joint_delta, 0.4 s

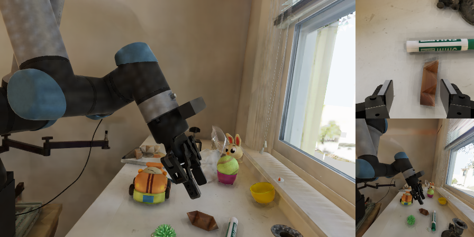R joints -216 -76 140 -185 -84 0, 485 -160 80, 47 -22 -85, -55 -83 -9, 48. Camera 327 -557 267, 26 96 -13, 97 -25 9

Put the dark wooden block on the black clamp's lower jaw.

R518511507462455532501
